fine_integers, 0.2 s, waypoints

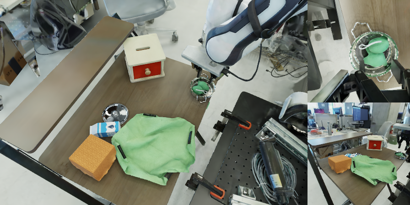R 485 -188 84, -2 1 -100, 100 -9 -2, 48. Camera 359 363 730, 30 -46 -84, -84 -54 0
48520,-18751,8432,-23030,-21103,163,4764

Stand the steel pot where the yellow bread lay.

49079,-18977,5481,-23031,-21323,67,4778
